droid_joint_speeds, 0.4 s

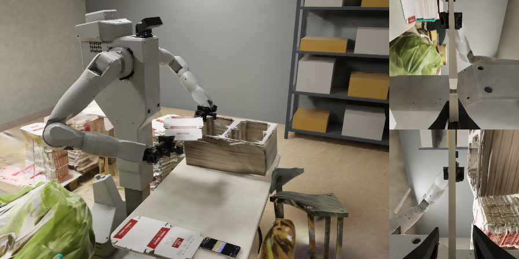R joints 24 -53 16 116 -107 -49 28, 305 -121 302, 12 99 2, -1 3 -100, 35. L joints -9 76 -32 -107 93 51 63, 297 244 316, -15 -99 -1, 1 -1 100, 6. Camera 1015 -1711 997, -33 88 -34, 94 35 0

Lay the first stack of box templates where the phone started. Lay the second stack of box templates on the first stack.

[-0.10, -0.10, 0.17, 0.01, -0.06, 0.14, 0.02, 1.00, 0.00, 0.01, 0.00, -0.01, 0.01, 0.00, -0.02, 1.00]
